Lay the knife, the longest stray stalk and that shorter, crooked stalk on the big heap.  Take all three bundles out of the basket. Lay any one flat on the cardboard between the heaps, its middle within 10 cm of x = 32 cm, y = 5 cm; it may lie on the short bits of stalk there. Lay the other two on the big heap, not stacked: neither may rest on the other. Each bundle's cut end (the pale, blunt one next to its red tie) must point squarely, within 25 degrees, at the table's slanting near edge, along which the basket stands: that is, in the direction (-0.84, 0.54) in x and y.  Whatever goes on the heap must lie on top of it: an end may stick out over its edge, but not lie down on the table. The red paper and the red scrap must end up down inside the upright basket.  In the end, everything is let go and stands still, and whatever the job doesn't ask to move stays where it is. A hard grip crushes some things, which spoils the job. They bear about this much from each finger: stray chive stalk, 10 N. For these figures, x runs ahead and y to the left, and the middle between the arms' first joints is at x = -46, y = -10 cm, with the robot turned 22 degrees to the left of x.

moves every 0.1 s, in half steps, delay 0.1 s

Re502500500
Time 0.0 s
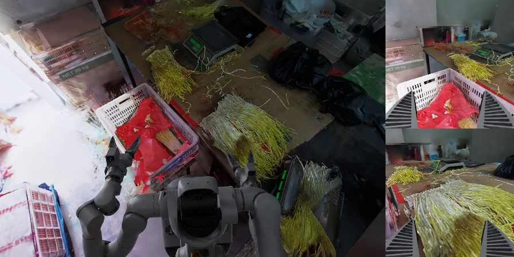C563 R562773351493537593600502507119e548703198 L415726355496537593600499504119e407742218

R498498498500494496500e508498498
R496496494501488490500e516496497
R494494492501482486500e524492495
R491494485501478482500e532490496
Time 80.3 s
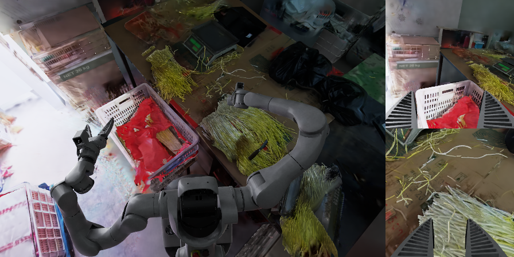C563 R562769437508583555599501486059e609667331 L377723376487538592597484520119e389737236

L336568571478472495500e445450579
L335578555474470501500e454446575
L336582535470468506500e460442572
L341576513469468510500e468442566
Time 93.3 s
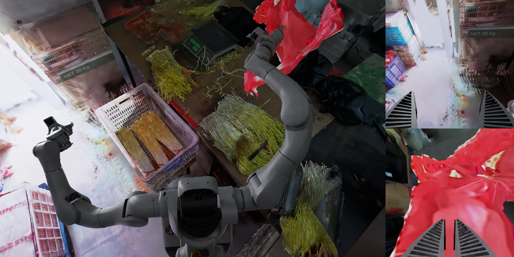C563 R615672482556514582530405496016e593655338 L307756383446567551575511565119e373715265

R693458425495528482500e546496461
R661466421497524486500e540498462
R690466399493528482500e547502455
R705474379491532483500e551506449
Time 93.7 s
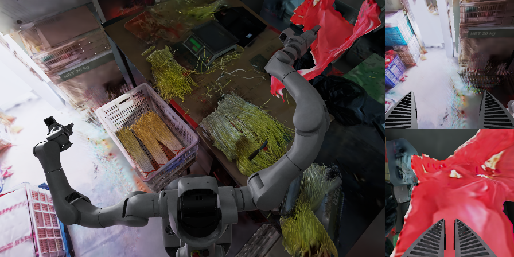C563 R661663462575506566512401496016e603654329 L307756383446567551575511565119e373715265

R654480399493526488500e538508460
R611492422494520492500e528506472
R565498452496512496500e517504481
R527496478e509502490
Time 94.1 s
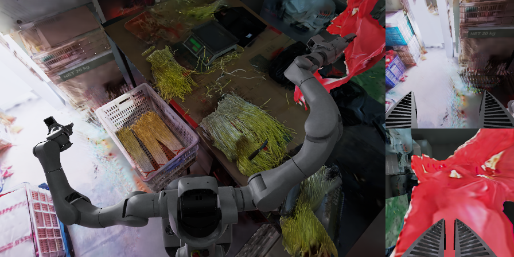C563 R683661447583504556506400499016e609655323 L307756383446567551575511565119e373715265

R510498493
R504502498
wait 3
L500500500500500500484
L500500500500500500484
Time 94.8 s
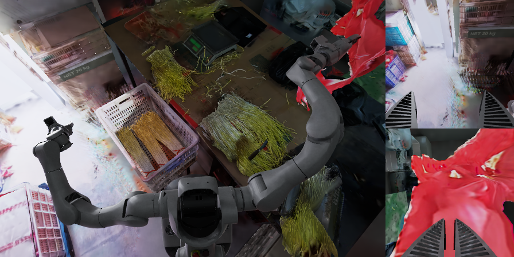C563 R685660446584504555505400499016e610655322 L307756383446567551575511565114e373715265

L500500500500500500493
hold
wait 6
L504502504e500504498
L511504513502502498500e500504502
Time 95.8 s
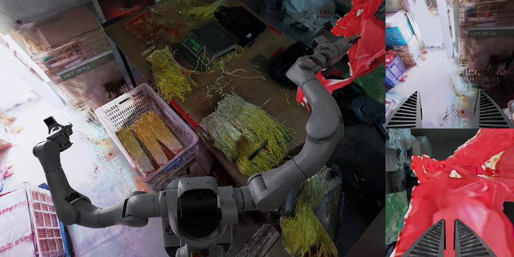C563 R685660446584504555505400499016e610656322 L307756383446567551575511565100e373715265

L524506527504504496500e500506508
L540508544506506492500e499504514
L553508559509508490500e499504520
L560506570511508489500e499502526
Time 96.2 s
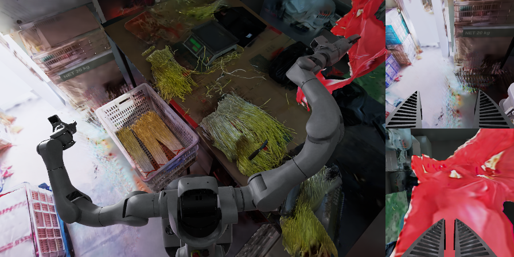C563 R685660446584504555505400499016e610656322 L313759389450568554577507563100e373715268

L570504578511508487500e500500532
L579502585511508485500e500498536
L583498587513508485500e500498538
L587496589513508483500e500496540
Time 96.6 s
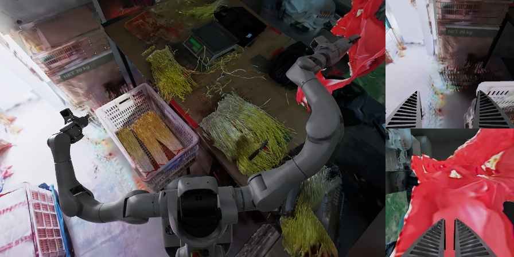C563 R685660446584504555505400499016e610656322 L328763404461570560581496558100e373715274

L597498590513508481500e502494544
L599492588513506479500e501492546
L601492584511506479500e503488548
L600490580509504478500e503484550
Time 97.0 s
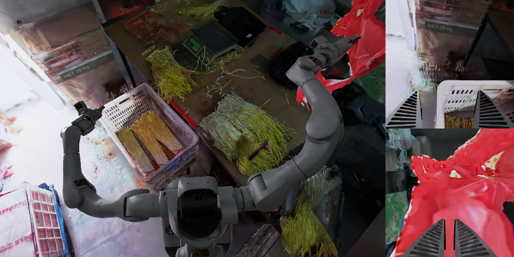C563 R685660446584504555505400499016e610656322 L349767420474571566583481552100e374715283

L594488575507502478500e503482548
L584486569507500478500e505480546
L577484562507498478500e506478542
L571490554505494478500e506476540
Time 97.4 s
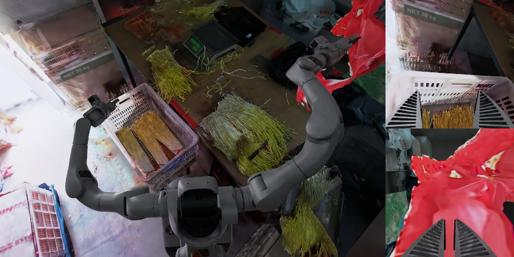C563 R685660446584504555505400499016e610656322 L369770433487572568580467550100e375712292

L563492548503492478500e506474540
L554494541501490480500e506472538
L542496534499490480500e506472534
L528496528499486482500e506470530
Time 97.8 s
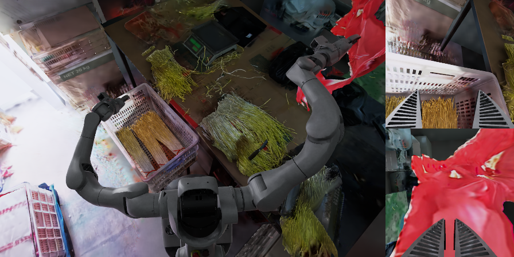C563 R685660446584504555505400499016e610656322 L383774440495575566572457554100e376707300

L517500521497484484500e505470526
L509502515497482484500e505470524
L499504510497480486500e505470520
L490506505495480488500e503470516
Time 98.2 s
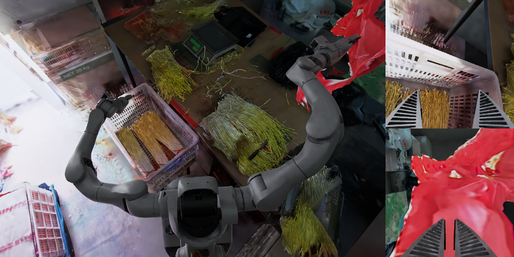C563 R685660446584504555505400499016e610656322 L387780441497579561560452564100e377702306

L488504501495480488500e503472514
L478504497495478490500e503474510
L471508490494478492500e502476508
L469510488494480492500e502478504
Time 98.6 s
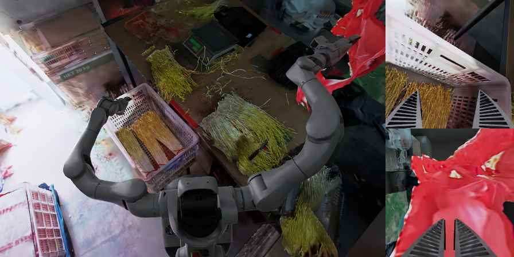C563 R685660446584504555505400499016e610656322 L385785439496583556546452575100e378697309

L469508488496480494500e502480504
L471506488496480494500e500482502
L477504489496484494500e500484502
L477504489496486496500e500486500
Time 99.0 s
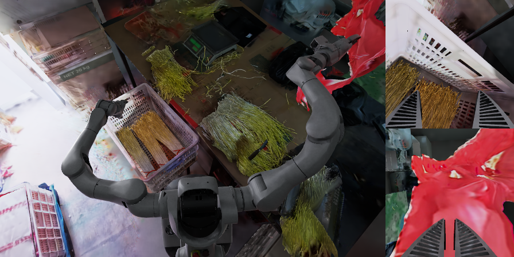C563 R685660446584504555505400499016e610656322 L379790435493586550534455582100e378694309

L479502489498488498500e500488500
L484500491498490498500e500492498
L492498498e500496500
Le500498500
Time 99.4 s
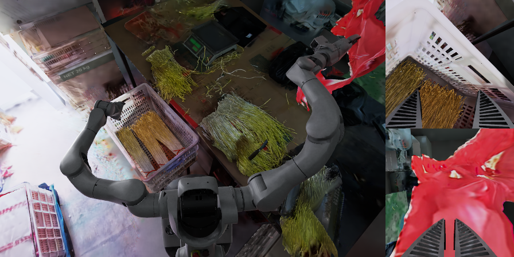C563 R685660446584504555505400499016e610656322 L376791432491587548527456586100e378692310

hold
hold
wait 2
L514510503e504502508
L550542509496504502500e512510531
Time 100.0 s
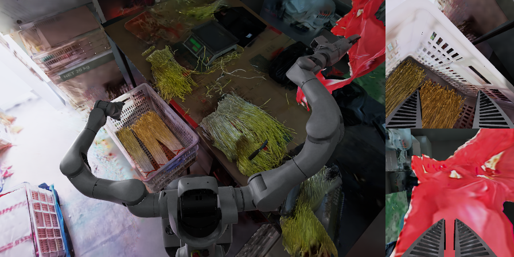C563 R685660446584504555505400499016e610656322 L375792432491587548526456586101e379692311

L601578516492510506500e529518560
L641608514489516509500e547524587
L666622507491522516500e566528600
L672618500493526522500e584528605
